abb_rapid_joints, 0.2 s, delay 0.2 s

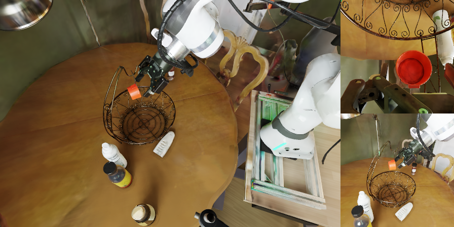R joints 4 -2 0 -136 81 150 -110, 593 100 260, 53 52 -67, -70 71 0, 82. Camera 363 465 732, 16 -52 -84, -95 -30 0
MoveAbsJ [4.5,-2.3,-0.2,-135.8,80.5,150.4,-109.6], vmax, fine, tool0;
g_MoveTo 81.9;

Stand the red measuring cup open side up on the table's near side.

MoveAbsJ [5.2,0.9,0.5,-133.4,82.8,151.7,-111.2], vmax, fine, tool0;
g_MoveTo 81.1;
